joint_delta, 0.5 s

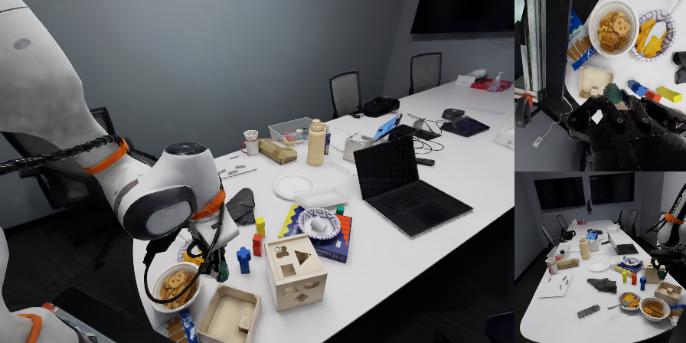R joints -28 -8 4 -170 0 163 50, 288 -133 180, -1 0 -100, 97 24 -1, 37. Camera 33 -380 683, 76 35 -55, 38 -92 -7

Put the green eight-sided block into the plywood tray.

R465592463470455610448463
